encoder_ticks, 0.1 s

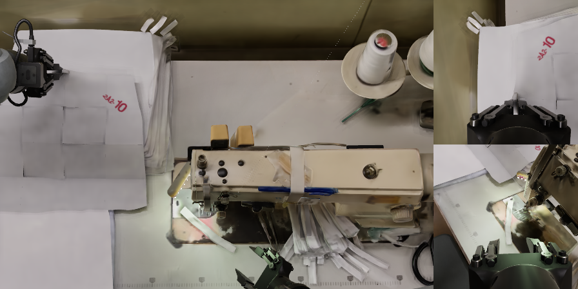R joints 22 32 -114 135 63 -15 44, 313 -87 114, 51 40 -76, 80 -54 26, 50. L joints 139 59 -60 -62 -48 -3 22, 694 284 145, 45 -22 -87, -88 3 -47, 8. Camera 114 -30 1335, 33 0 -94, -1 -100 0
2301,2407,756,3587,2764,1882,2546,50,3627,2717,1360,1342,1497,2013,2304,8

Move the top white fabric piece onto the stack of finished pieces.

2301,2407,756,3587,2764,1882,2546,50,3628,2705,1356,1296,1529,2030,2172,0
